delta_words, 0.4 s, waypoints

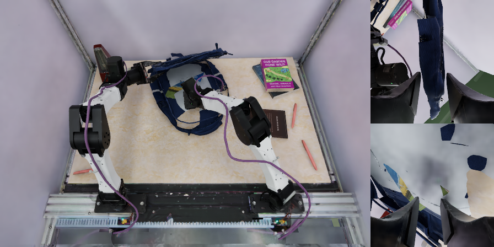R -25 930 645, -8 80 60, 9 60 -79, 32. L -135 720 661, 76 27 60, -25 -72 64, 40. Camera 956, -3 88 48, 100 3 0

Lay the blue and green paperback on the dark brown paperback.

R right 17 up 20 away 19 tipaway 3 cw 3 tipright 1 open 1 L right 0 tipaway 0 close 25
